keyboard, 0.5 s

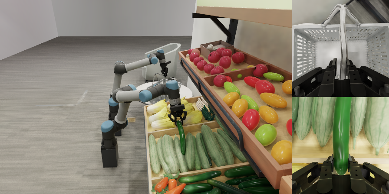R 228 742 1092, 21 97 -15, -98 21 -4, 23. L 233 756 2106, 24 95 -18, -59 0 -80, 17. Camera 1091, 0 44 90, 100 0 0

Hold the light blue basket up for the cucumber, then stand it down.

R> a2 r9 w25 l3 x23 L> d6 r2 s7 q11 x17
